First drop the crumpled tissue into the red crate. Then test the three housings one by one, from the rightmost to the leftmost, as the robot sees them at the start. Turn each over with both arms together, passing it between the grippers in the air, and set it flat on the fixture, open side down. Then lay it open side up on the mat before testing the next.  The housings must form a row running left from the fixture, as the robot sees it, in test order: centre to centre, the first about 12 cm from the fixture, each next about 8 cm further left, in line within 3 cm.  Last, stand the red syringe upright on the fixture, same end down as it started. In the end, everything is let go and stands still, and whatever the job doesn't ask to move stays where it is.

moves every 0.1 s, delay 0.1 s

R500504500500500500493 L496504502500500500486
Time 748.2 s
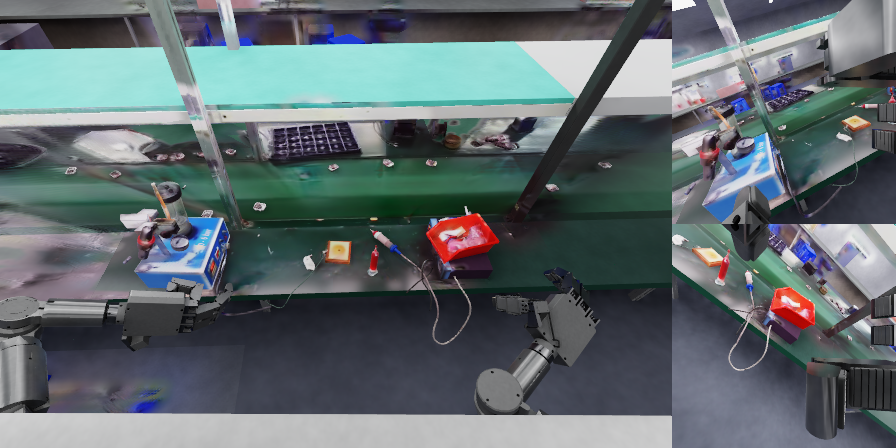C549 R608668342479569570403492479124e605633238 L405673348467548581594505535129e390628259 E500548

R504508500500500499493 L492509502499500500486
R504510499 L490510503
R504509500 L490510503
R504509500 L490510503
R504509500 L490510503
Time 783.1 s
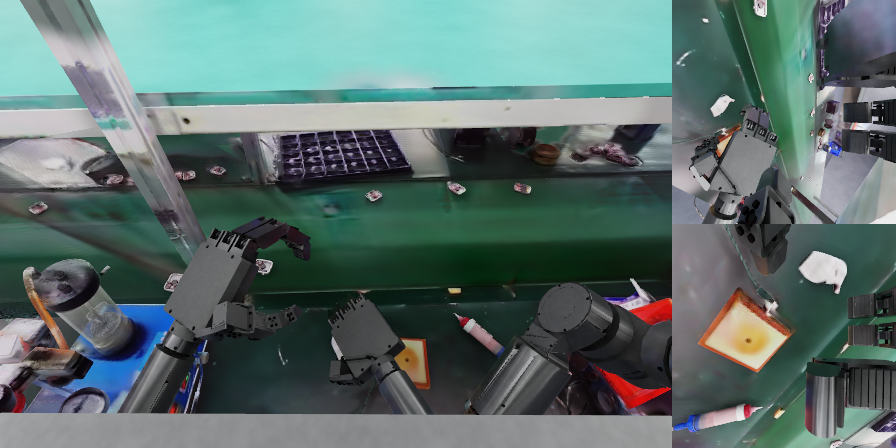C549 R513671314520598509503509400080e581600296 L482609314570571512502481598071e394629215 E500548

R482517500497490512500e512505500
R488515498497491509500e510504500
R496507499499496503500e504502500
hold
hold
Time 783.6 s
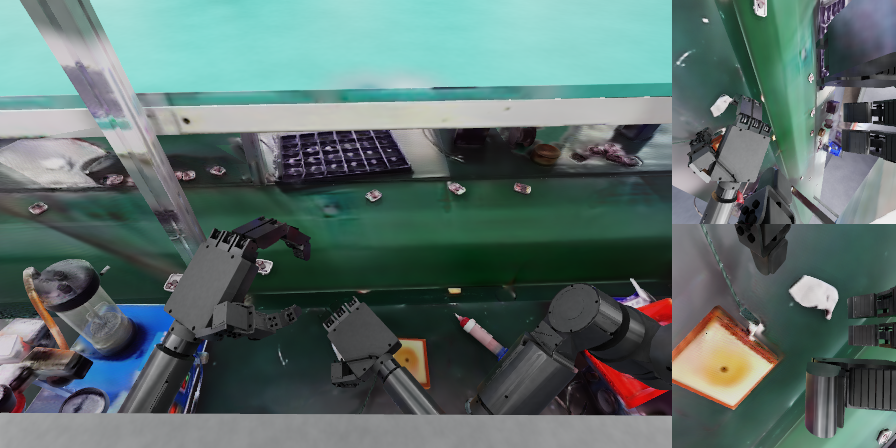C549 R508676314506600507512506401080e585601296 L482609314570571512502481598071e394629215 E500548

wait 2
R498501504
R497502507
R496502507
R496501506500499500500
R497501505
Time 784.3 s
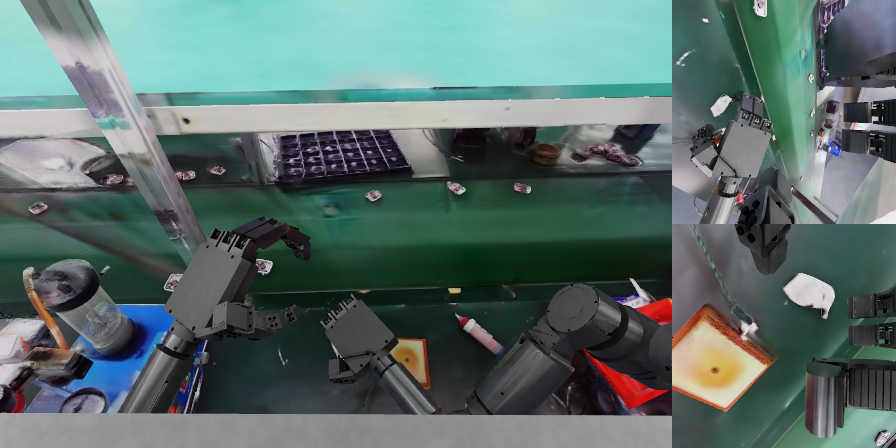C549 R507677316506600507513506401080e584601296 L482609314570571512502481598071e394629215 E500548

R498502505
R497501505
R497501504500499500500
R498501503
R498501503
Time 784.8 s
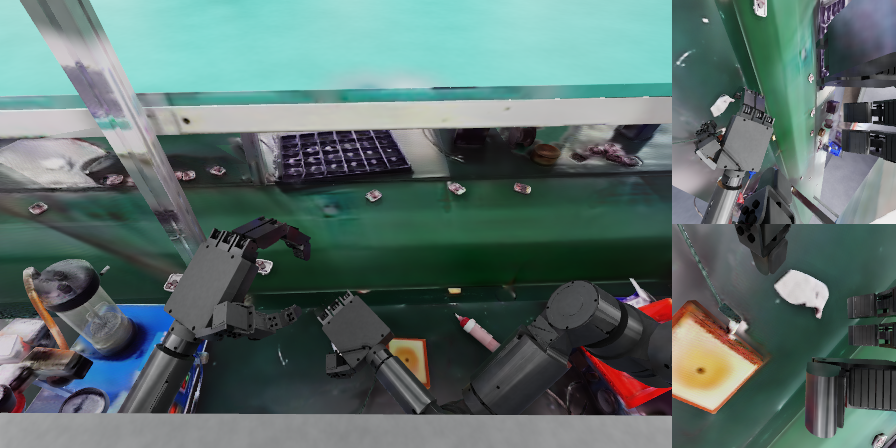C549 R505677319506600507514506401080e584600296 L482609314570571512502481598071e394629215 E500548

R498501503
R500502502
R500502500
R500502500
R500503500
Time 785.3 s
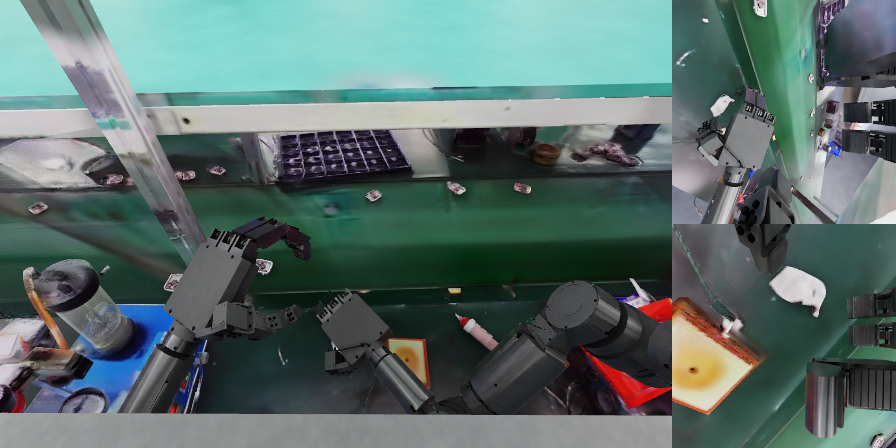C549 R505678320506600507514506401080e583600296 L482609314570571512502481598071e394629215 E500548

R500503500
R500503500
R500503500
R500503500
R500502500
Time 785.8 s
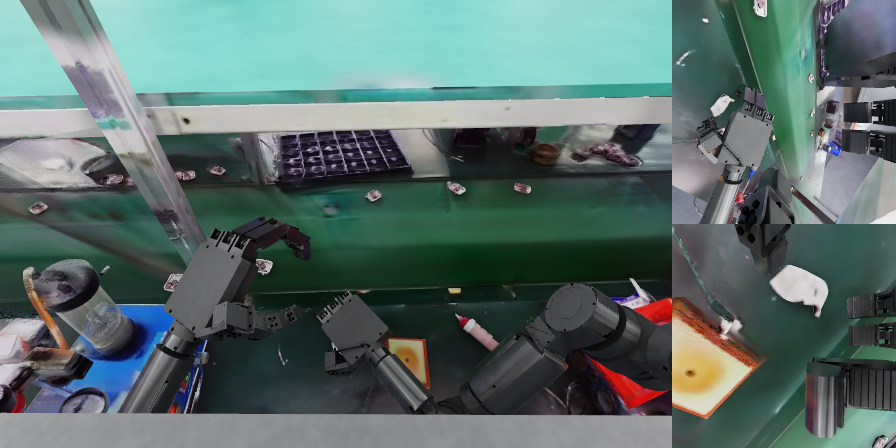C549 R505679320506600507514506401080e583601296 L482609314570571512502481598071e394629215 E500548

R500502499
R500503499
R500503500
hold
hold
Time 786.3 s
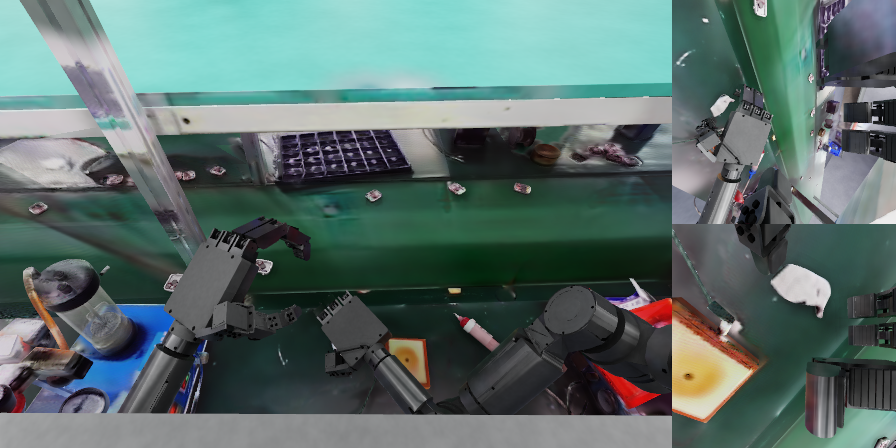C549 R505680320506600507514506401080e583602295 L482609314570571512502481598071e394629215 E500548

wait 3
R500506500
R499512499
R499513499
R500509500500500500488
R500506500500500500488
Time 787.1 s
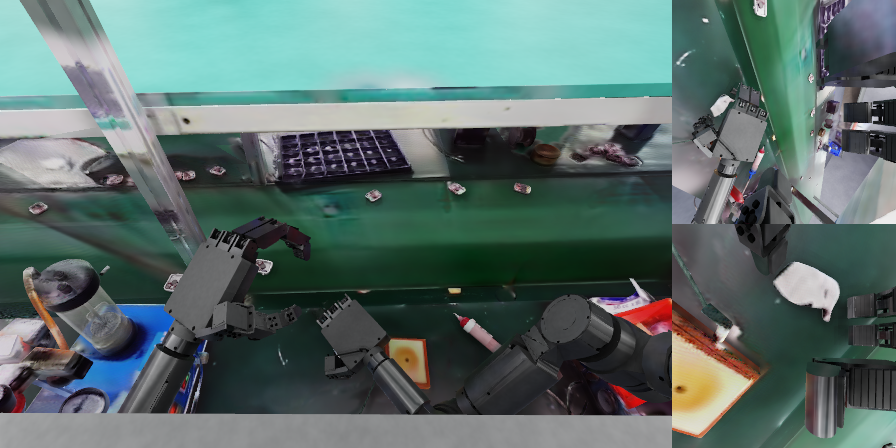C549 R504684320506600507514506401073e582604293 L482609314570571512502481598071e394629215 E500548

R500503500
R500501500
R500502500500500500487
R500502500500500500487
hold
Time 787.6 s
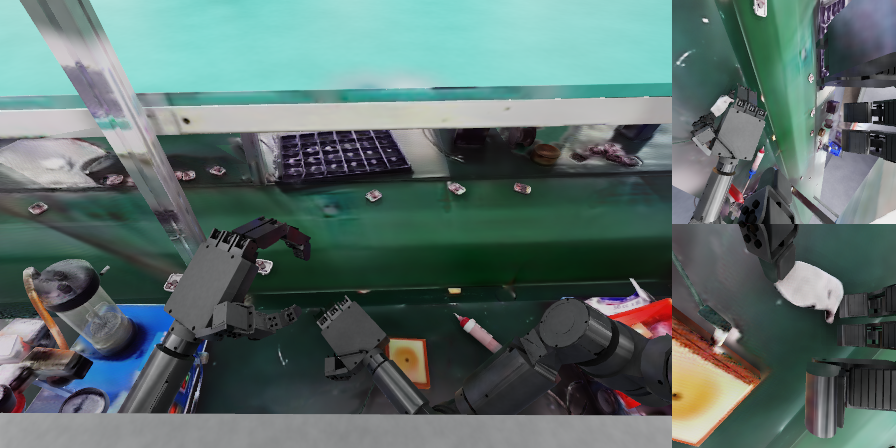C549 R504686320506600507514506401055e582605292 L482609314570571512502481598071e394629215 E500548

hold
R500499500
R500498500
R500493500
R500488500
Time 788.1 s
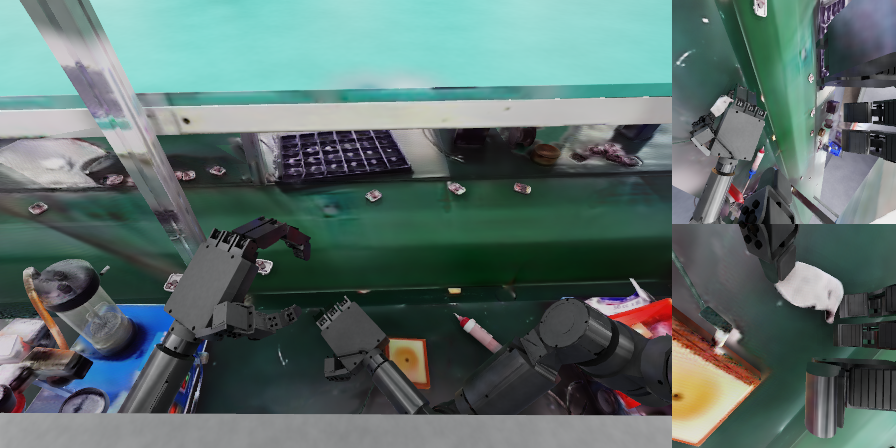C549 R504685319506600507514506401056e582604293 L482609314570571512502481598071e394629215 E500548

R500486500
R500486501
R500486501
R500486501
R500489501
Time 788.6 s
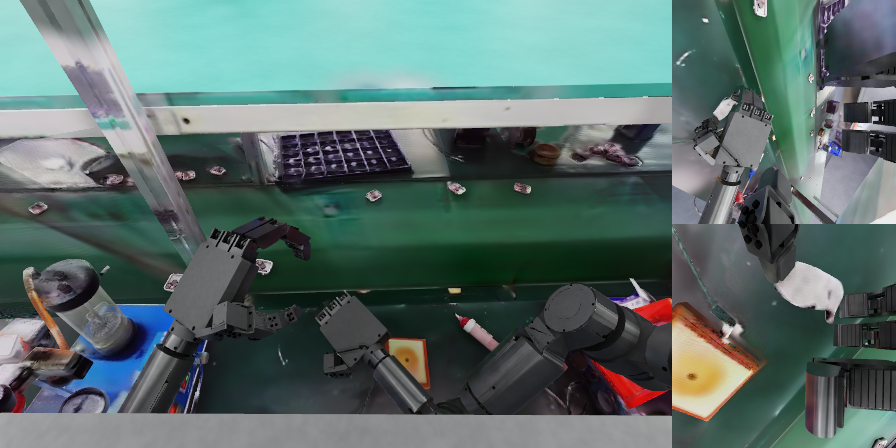C549 R504678319506600507514506401056e583601296 L482609314570571512502481598071e394629215 E500548

R500495500
R501499500
hold
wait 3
R501489508502500503500e504494505
R505462525504500511500e515478517
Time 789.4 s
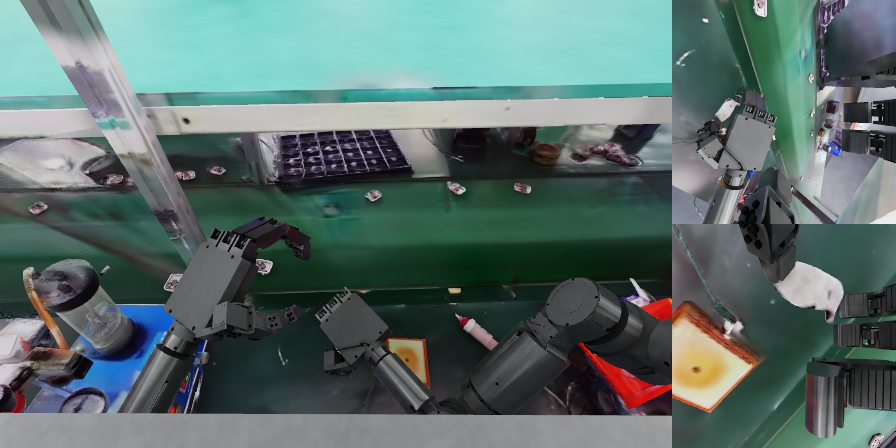C549 R504674320504600508514507401056e586595299 L482609314570571512502481598071e394629215 E500548

R509431539507499519500e527459527
R511411540508497524500e532448527
R511411532507497522500e530448521
R509438519506498514500e520464512
R504475507502499506500e508486504
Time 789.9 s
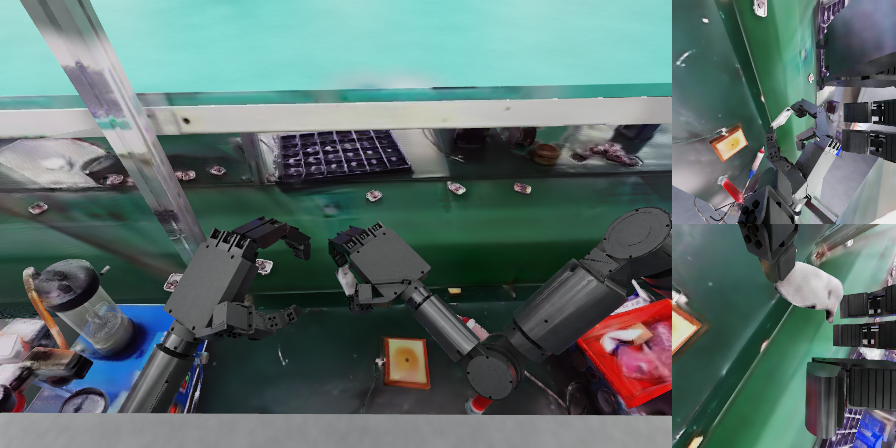C549 R508638337469594517512521403056e596579309 L482609314570571512502481598071e394629215 E500548

R501496502
hold
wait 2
B501496499
B501491499
B501486499
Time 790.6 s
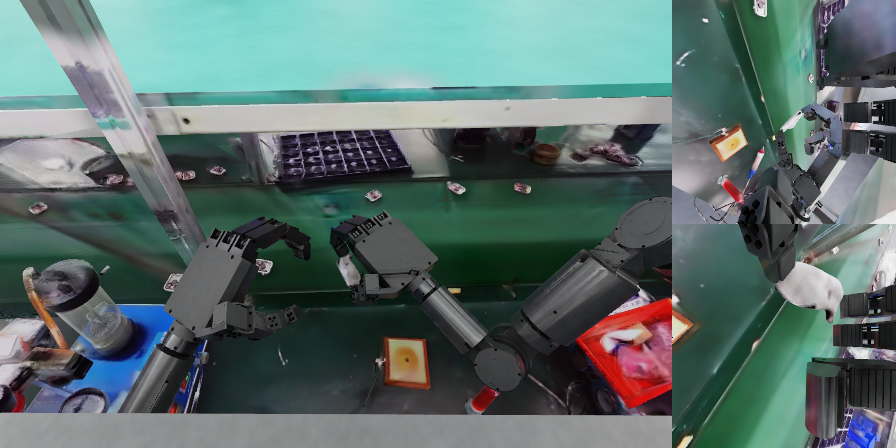C549 R509634337466593517512522403056e599575310 L483609314570571512502481598071e394629215 E500548

B501483499
B501481499
B501481499
B501481499
B501481500
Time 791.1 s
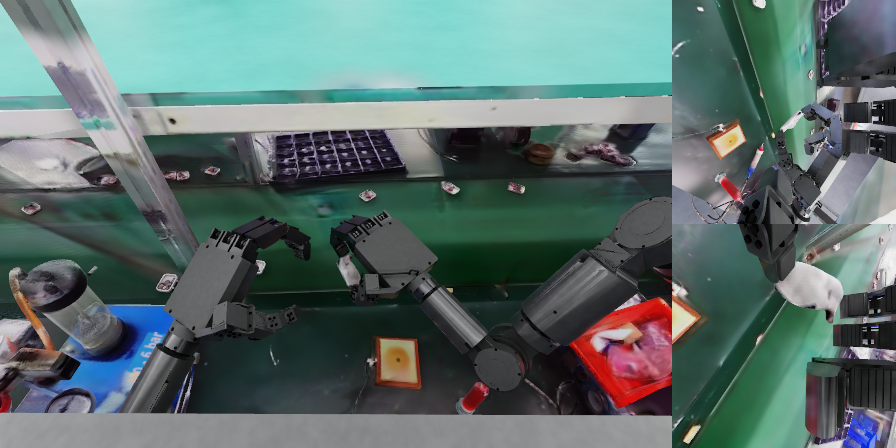C549 R511633338467593518510522403056e600574309 L484608315570571511504481598071e394628217 E500548

B501481499
B500481499
B500481500
B500481500
B500481499
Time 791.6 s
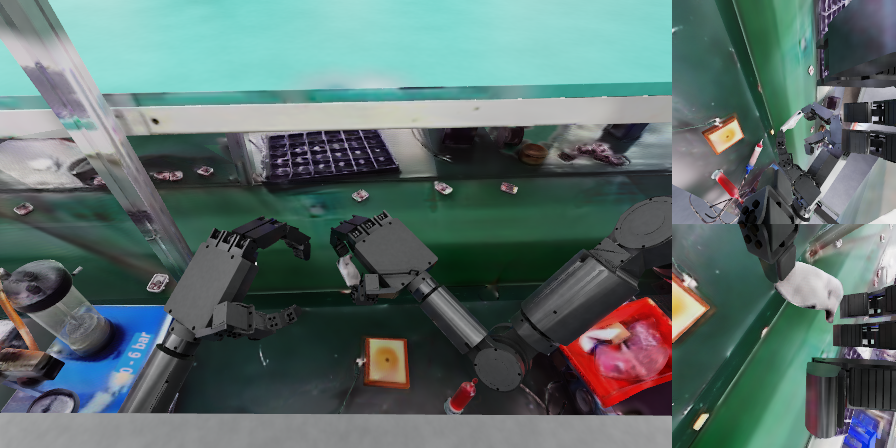C548 R511630340467593518510522403056e600571311 L484605317570571511504481598071e394625219 E500548

B500481499
B500481499
B500481499
B500481499
B500481499
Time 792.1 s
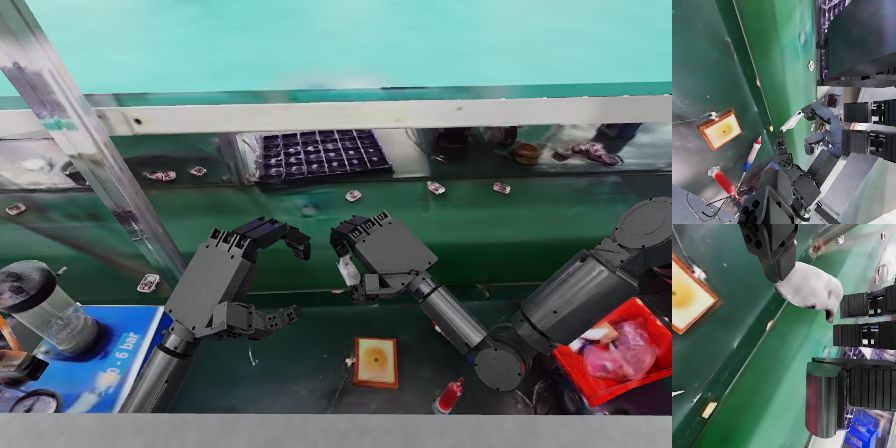C548 R507630336467593518511522403056e596571307 L480605313570571511503481598071e390625216 E500548

B500481499
B500481500
B500481500
B500481499
B500481499
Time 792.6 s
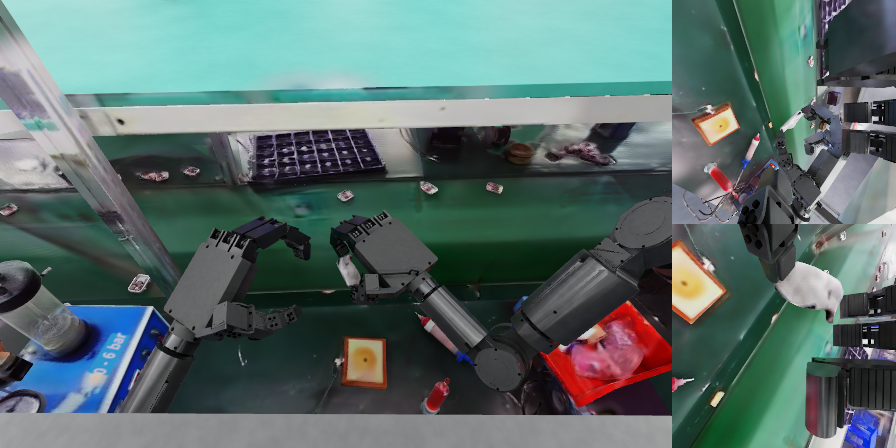C548 R515634340466593517511522403056e604575311 L488608317570571512503481598071e399629218 E500548

B499481499
B499481499
B499481500
B499481500
B499485499
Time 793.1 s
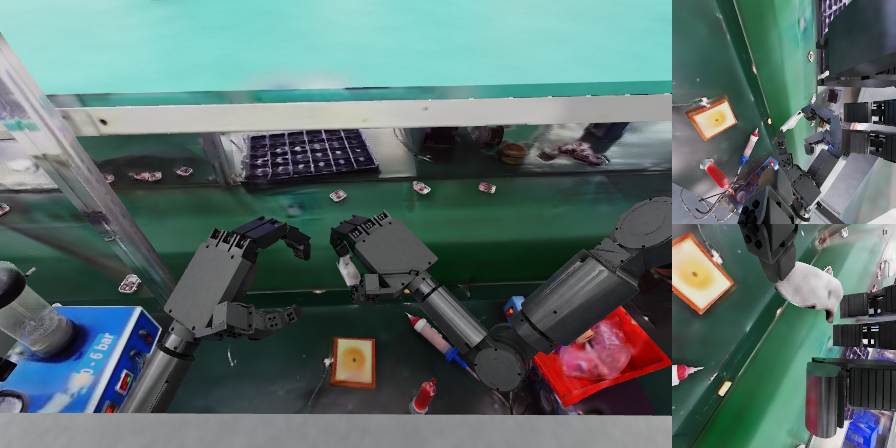C548 R510632339467593517511522403056e599573310 L484606316570571511503481598071e393626218 E500548

B499490499
B499495500
hold
hold
hold
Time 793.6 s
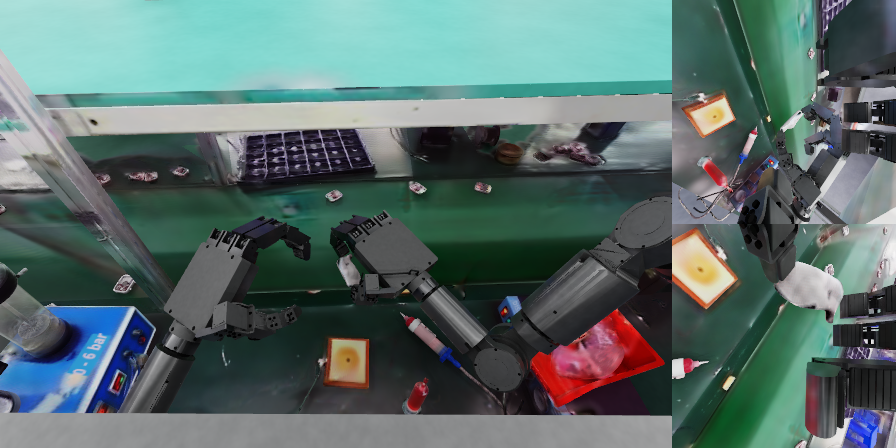C548 R510631339467593518511522403056e601571310 L483605316570571511504481598071e393625218 E500548

R505502501501499499500e503499500
R521504506504498496500e511494501
R542507512507497493500e523487502
R561509515509496491500e533481500
R579510514508495488500e542475497
R595510508506494486500e549469493
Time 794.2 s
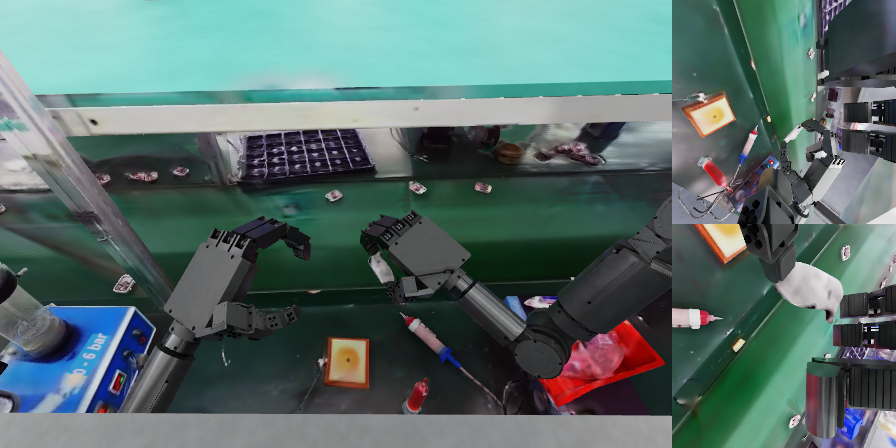C548 R536635344478594526521531407056e614563308 L483605316570571511504481598071e393625218 E500548

R607509501504495485500e553467486
R614508489500497485500e555467479
R614503476497499487500e554467472
R607502463494501489500e551471467
R594501454491502492500e546475463
